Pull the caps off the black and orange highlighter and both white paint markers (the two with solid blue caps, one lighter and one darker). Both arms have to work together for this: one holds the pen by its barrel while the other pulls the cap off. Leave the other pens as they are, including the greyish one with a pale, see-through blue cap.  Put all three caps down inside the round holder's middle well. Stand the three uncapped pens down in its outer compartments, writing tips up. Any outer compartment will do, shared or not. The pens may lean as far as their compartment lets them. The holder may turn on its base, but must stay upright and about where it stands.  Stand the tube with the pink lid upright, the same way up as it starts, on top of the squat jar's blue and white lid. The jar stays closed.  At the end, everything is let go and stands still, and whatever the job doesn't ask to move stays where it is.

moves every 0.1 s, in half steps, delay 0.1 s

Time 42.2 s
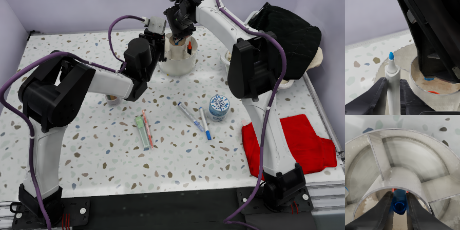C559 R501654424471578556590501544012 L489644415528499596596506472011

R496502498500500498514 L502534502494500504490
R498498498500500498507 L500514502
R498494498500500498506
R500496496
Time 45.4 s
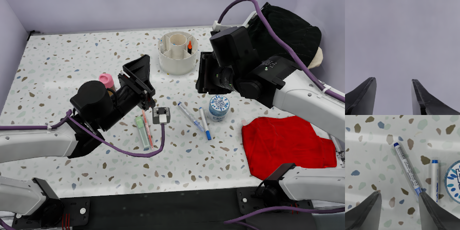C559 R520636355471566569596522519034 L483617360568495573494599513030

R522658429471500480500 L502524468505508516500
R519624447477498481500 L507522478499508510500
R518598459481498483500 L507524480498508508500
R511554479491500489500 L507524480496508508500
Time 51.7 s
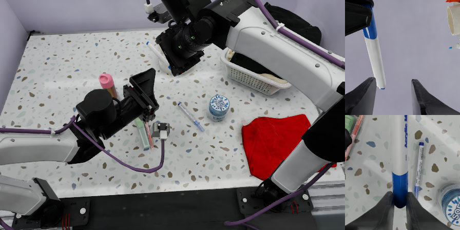C559 R499622359461581544574500567012 L487625358572505570480597514030

R494496504500494502490 L517466519504500492500
R494494504500494502490 L507480510
R494494506 L504480508
R494494504 L504478508
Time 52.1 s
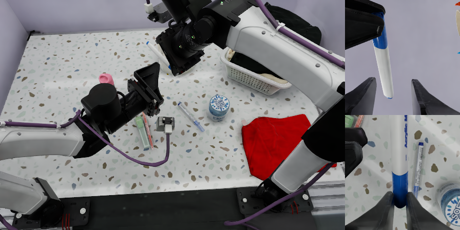C559 R499622359461581543573499568012 L489622360572503570481597515030

R494494504 L504478508
R494496502 L504478506
R496498500 L504482506
L502490504
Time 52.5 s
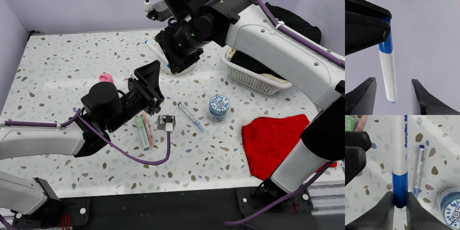C559 R499621360459581542572500569012 L490621360572501570483597516030

hold
hold
hold
hold
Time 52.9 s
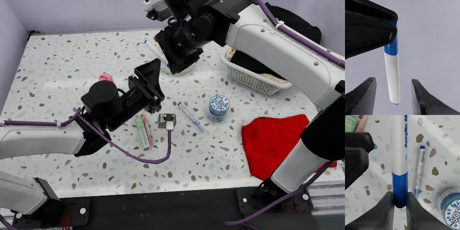C559 R499621360459581542572500569012 L490620361572501570484597516030

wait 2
L513500515
L526502530498500502500
L534496536
L534492532500500500500
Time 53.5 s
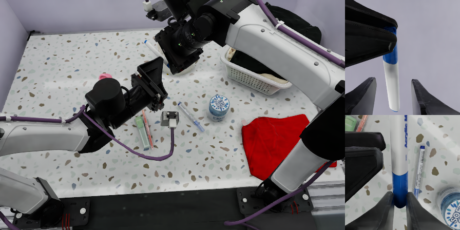C559 R499621360459581542572500569012 L492620363572501570484597516030

L519496517
L510506509
L502508502498500504470
L500504500500500502470
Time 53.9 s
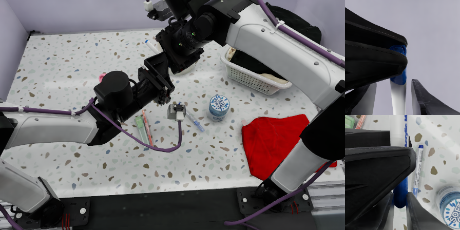C559 R499621360459581543572500569012 L496618366572500570485597516025

L502504500500500502480
L500496498502502500489
L500496500502502500489
L500496500502502500489
R500500500500500500505 L502496498
L502496498
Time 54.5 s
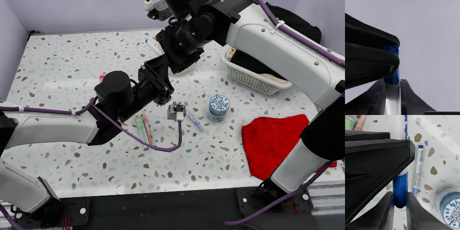C559 R499621360459581543572500569012 L495619367571501570484598515011

L502496498
L502496498
L502498498
L500514498466500466490
L500530500430500434490
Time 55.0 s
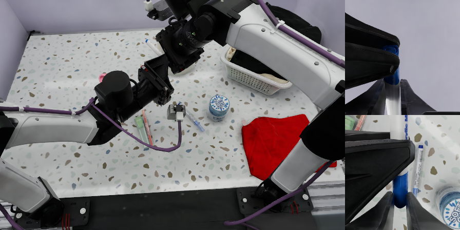C559 R499621360459581543572500569012 L495619367572501570484598515011

L502542496403498406490
L506548492388498393490
L515548483380498387490
L517546481375496382490
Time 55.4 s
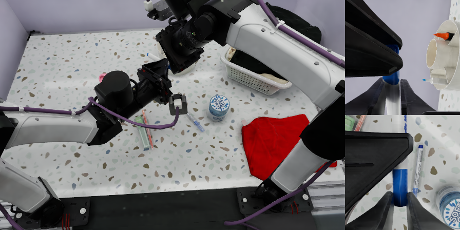C559 R499621360459581543572500569012 L496624366572501570520595478011

L521540475375496382490
L524532471377496385490
L524522471384496395490
L524514471394496402490
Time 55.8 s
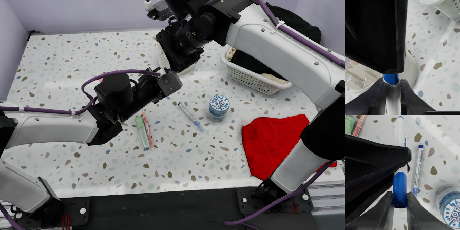C559 R499621360459581543572500569012 L498629363572502570560550437011

L517504479420496427490
L513498485443496449490
R500500500500500500490 L504498492464496470490
L500496498477496483490
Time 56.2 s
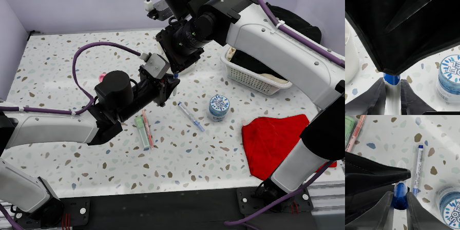C559 R499621360459581543572500569012 L501630360572502569569505428011

L498496500485496489490
L498496500488496493490
L498496500490496493490
R509486490496500498490 L496528496484496505490
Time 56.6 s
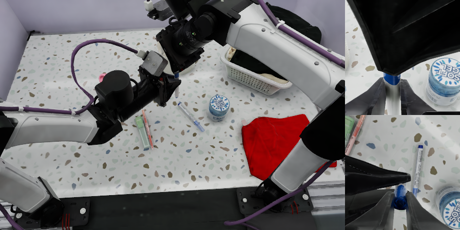C559 R499621360459581543573500569011 L502630360573502569569497428011

R517472481494500494490 L494558494479496515490
R513430485502500502490 L490586491473498524490
R509392490510500509490 L485616491466498534490
R498356496519498521490 L479642491461496544490
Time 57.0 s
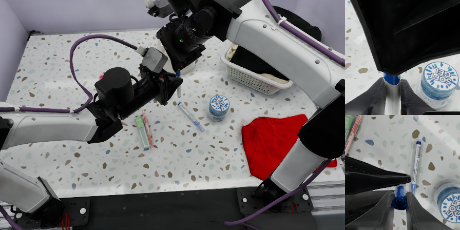C559 R500618360461582542573499568011 L504627359574501567567493426011

R488328499528498530490 L475674484453496553490
R473294508541496547490 L471700484448494559490
R459260516553496559490 L469728484444494565490
R457262513554494565490 L469736484444494565490
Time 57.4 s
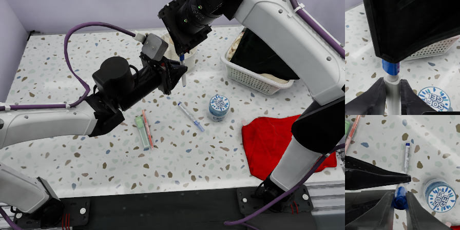C559 R501601362458576550574496567011 L505624361574502567567492426011

R474312500543494551490 L475640486470496540490
R486396497522496529490 L478566493489496519490
R488440501513498517490 L484540497497496514490
R488456539511506515490 L484536499497496512490
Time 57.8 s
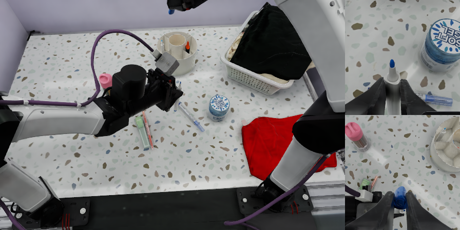C559 R498574364442551564573499568011 L504643359571527565569491428011

R487464577513512515490 L486536497499498512490
R489500616507518510490 L484536499499496512490
R496532636504522506490 L484536497499498512490
R500574632494520500490 L463506544512470505490
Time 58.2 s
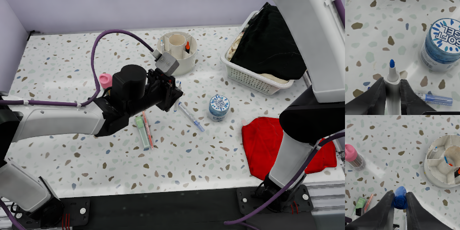C559 R496572374444547568577499564011 L504643359571528565569491428011

R497598624490518495490 L443474589526442500490
R495622616486516493490 L433444622535422492490
R493634616484514493490 L429416642541414484490
R495636618486514493490 L441396645541418480490
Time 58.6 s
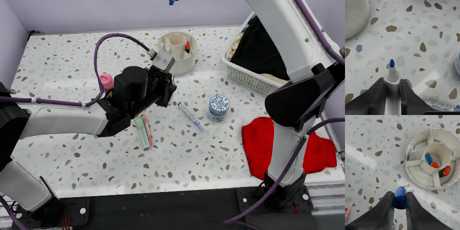C559 R497590392454556569582499557011 L498643368555524580583497444011

R499634620488514495490 L452386641541424476490
R499632618490514497490 L472406609531448480490
R501634614492512498490 L492434576521470487490
R502628604494512500490 L494462542512486493490
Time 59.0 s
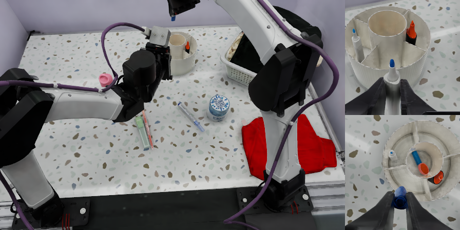C559 R498614408462565566586499551011 L494632387528507596596496472011

R502620598494510500490 L496474526508492496490
R504584572498508502490 L495482516506494498490
R503552552498506502490 L495484514506496498490
R500510530504504504490 L497484514506496498490
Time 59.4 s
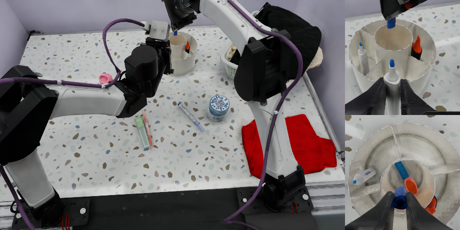C559 R500638420469573561589499546011 L494630389525505597597495475011

R497478520508502506490 L497484514506498498490
R497474512508502506490 L497484512506498498490
R497474510508502506490 L498488508
R497474510508502506490 L500492504
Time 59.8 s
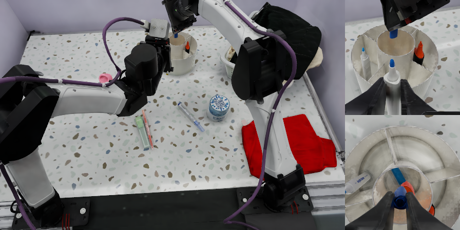C559 R500640422469573561589499546011 L493628391524503597597495476011

R497474510506502506490 L502496500
R500476508506502504490
R500478506504502504490
R502488504
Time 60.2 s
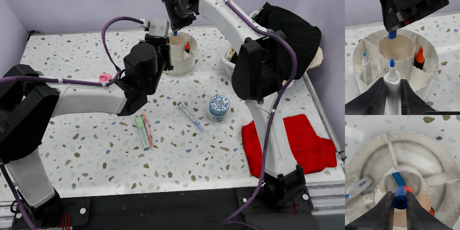C559 R499638423469571563589499545011 L493628391524502597597495476011

R502492502
R502496500
hold
R500502496
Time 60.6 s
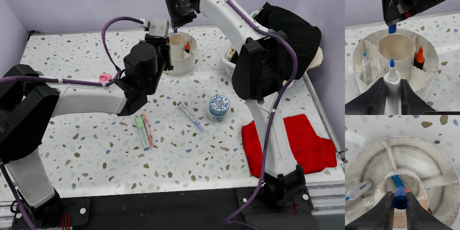C559 R500636424468570564589500545011 L493628391524502597597495476011

R500504496
R500504496
R500504496
R500504496
R500504496
R500504496
R500504498
R500504498
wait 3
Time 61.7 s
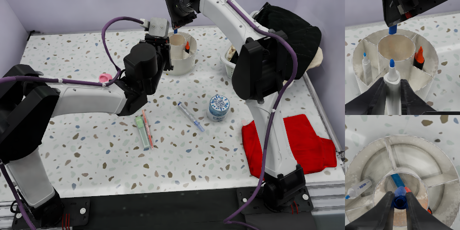C559 R500637424468571563589500545011 L493628391524502597597495476011

hold
hold
R498528506496500498490
R495558510492500496490
R495584510486500493490
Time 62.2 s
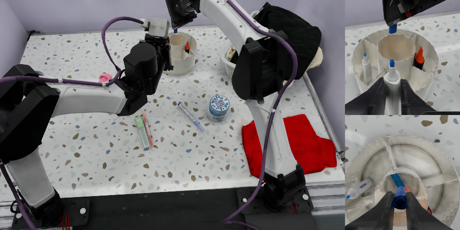C559 R500637424468570564589500545011 L493628391524502597597495476011

R498604508483500491490
R500598504485500491490
R500580500486500493490
R500546500492500496490
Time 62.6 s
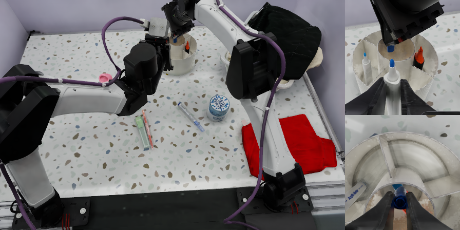C559 R499649425471576559589500545011 L493628391524502597597495476011

R502532500
R500526500496500498514
R500520500498500498507
R500520500498500498506
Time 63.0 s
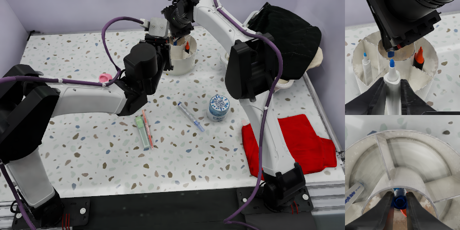C559 R499651425471577557589500545016 L493628391524502597597495476011

R502520500
R502520500
R502518500
R500516500
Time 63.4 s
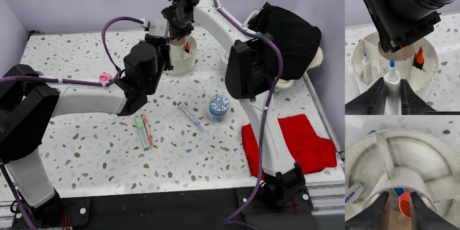C559 R499652425472577557589500545018 L493628391524502597597495476011

R500510502
R500506502
R502462502508500504500
R504422500514500507500
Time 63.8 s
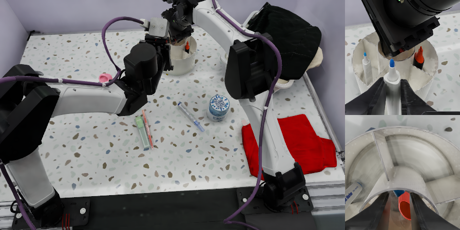C559 R499654424472578556589500545018 L493628391524502597597495476011

R510352509531502516500 L502514526498496502490
R511280519551502525500 L507526554498492502490
R548246505558508527500 L513528583500490500490
R583238491560512528500 L512528601502488498490
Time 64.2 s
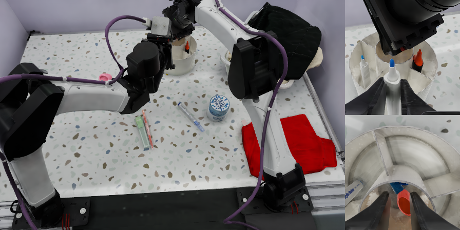C559 R500647425470573561590500544018 L495629394523502597597495477011

R614270469555516523500 L507528589502488498490
R626302461551520521500 L508522575502492498490
R631344456549520519500 L507536545498494502490
R633370450547522517500 L505550524494496506490
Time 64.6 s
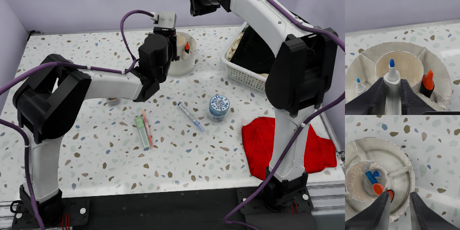C559 R518618420471555578594500535018 L497634407518502598598495482011

R640400442545524513500 L501566514492498508490
R644412440545526511500 L499574510489498509490
R638444438540526508500 L499566510492498508490
R632470438534526506500 L499554510494498506490
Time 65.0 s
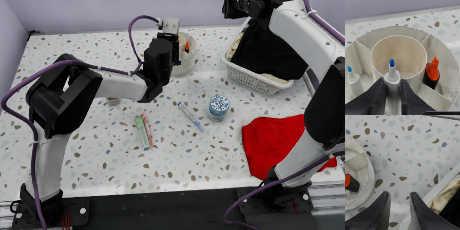C559 R541611410481542589598500521018 L498644409518507598598498482011

R599500446518520503500 L497530510
R569520452506514500500 L497512510
R530504474504506500500 L497500510500498498514
R507490486 L497498510502498498509
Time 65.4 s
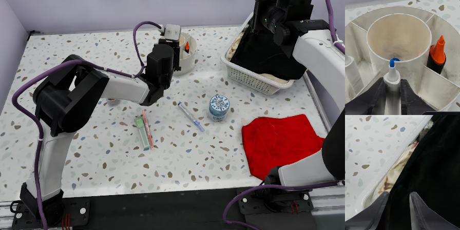C559 R559616401493539592600500507018 L498650409518510598598500482012

R498474496508498500500 L497498510502498498508
R498468498510498501500 L498498508
R498468498510498501500 L498498508
R496468498510498501500 L496500506
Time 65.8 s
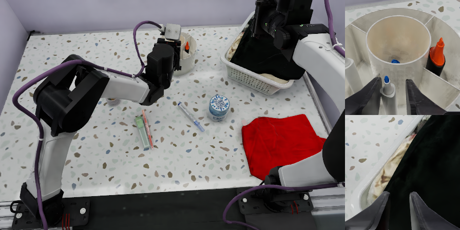C559 R560618400494540592600500507018 L498649409518510598598500482021

R496470496508498500500 L496500504
R498476498506498500500 L496498502
R498484498 L497454486506500494500
R498494502 L496410470511502491500
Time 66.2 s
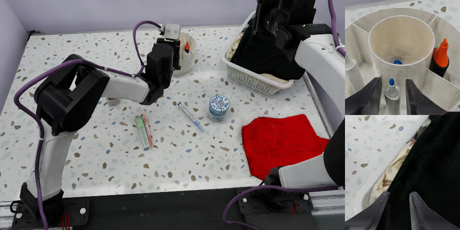C559 R560615399493536593600500507018 L498650410517510598599500483021

R498496502 L490376437511510491500
L481346409513518491500
R500496502 L453354379508522494505
L438384358502526500505
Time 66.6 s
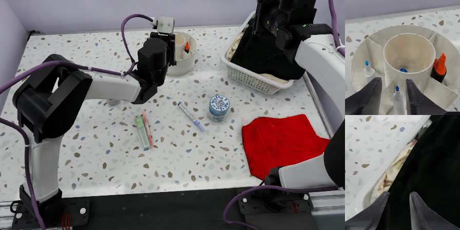C559 R560614399493536593600500508018 L493635404518505598598497482021

L423438345496528508511
L417472345491530514507
R500504500 L406504354489530515515
R500506500 L398524362487530517510
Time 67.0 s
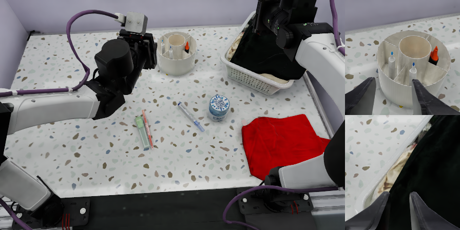C559 R559613399493535593600500508018 L480619382528501596596495472032

R500506500 L385556375483524519520
R500506500 L379584383479522521514
R500506500 L383628407467514522525
R500506500 L386664429457508523517
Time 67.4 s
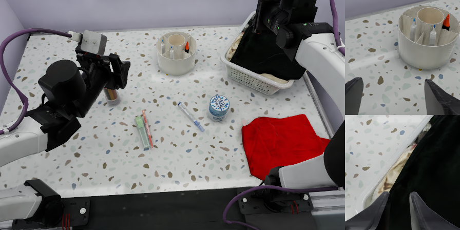C559 R559613399493535593600500508018 L459619365533504594594498467055

R500508500 L419678479444504525520
R500506500 L449680513435502522510
R500506500 L482630529449502515509
R500506500 L498580534465502510500
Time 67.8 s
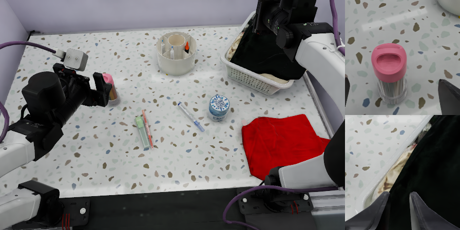C559 R559613400493535593600500508018 L443641364526529592596500473077

L505516518490504503500
L507478512504504498500
L508486502504506498500
L506496496502506500500
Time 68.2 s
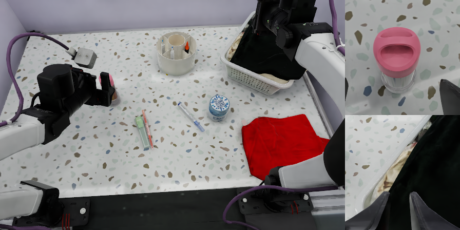C559 R559614400493536593600500508018 L442647368524539589597500474079

L506496496502506500500
L506498494
L506498496
L504498496
